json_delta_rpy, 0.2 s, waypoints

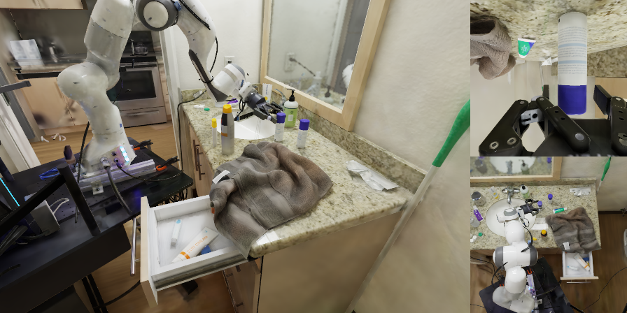R 447 539 99, 95 -1 -32, 1 100 0, 62. Camera 936 -251 461, -59 62 -52, 72 69 0

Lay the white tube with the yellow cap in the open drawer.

{"arm": {"position": {"x": 0.2, "y": 0.1, "z": 5.9}, "rotation": {"roll": 0.3, "pitch": 0.5, "yaw": 0.2}, "grip": 0.70}}
